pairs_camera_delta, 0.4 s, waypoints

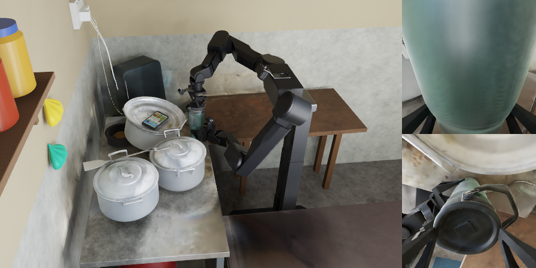R -23 -168 2098, -2 83 56, -39 -52 76, 79. L -22 -32 2189, -77 -33 54, 63 -44 64, 80. Camera 1268, 0 -83 -56

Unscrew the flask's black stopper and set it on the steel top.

R: position x=-1 y=-1 z=+2 rotation rx=+0.7 ry=-35.8 rz=-25.0 grip=-19 | L: position x=+2 y=+0 z=+1 rotation rx=+0.0 ry=+0.5 rz=+0.1 grip=-20
